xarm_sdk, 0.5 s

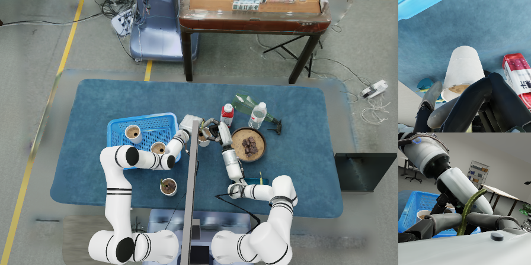R 480 -23 227, 21 98 2, 93 -21 30, 6, tips -4 102 108, -18 106 142, -21 81 87, -36 80 73, -52 81 66. L 481 -13 155, -13 -50 -86, 97 -26 1, 71, tips 5 79 137, 16 140 148, 23 71 93, 31 80 72, 46 87 62. Camera 16 -29 1314, 38 2 -93, 1 -100 -2
right.set_servo_cartesian([480.5, -22.7, 226.6, 85.8, -72.3, 171.8])
right.set_gripper_position(53)
right.move_thumb(-3.7, 102.0, 108.0)
right.move_index(-17.9, 106.0, 142.0)
right.move_middle(-20.7, 80.5, 86.9)
right.move_ring(-36.1, 80.0, 72.8)
right.move_little(-52.3, 80.6, 66.3)
left.set_servo_cartesian([481.0, -13.2, 154.9, 179.4, 31.0, 74.7])
left.set_gripper_position(631)
left.move_thumb(4.6, 78.6, 136.5)
left.move_index(16.5, 139.8, 148.3)
left.move_middle(22.9, 70.6, 92.6)
left.move_ring(30.7, 80.4, 72.1)
left.move_little(46.3, 87.4, 62.0)

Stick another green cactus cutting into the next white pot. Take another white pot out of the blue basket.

right.set_servo_cartesian([480.6, -22.6, 210.0, 86.7, -72.6, 171.1])
right.set_gripper_position(15)
right.move_thumb(-3.7, 102.0, 108.3)
right.move_index(-18.0, 106.3, 142.2)
right.move_little(-52.3, 80.6, 66.2)
left.set_servo_cartesian([480.7, -13.4, 154.9, 179.3, 30.9, 74.7])
left.set_gripper_position(400)
left.move_thumb(4.6, 78.5, 136.6)
left.move_index(16.4, 140.4, 148.3)
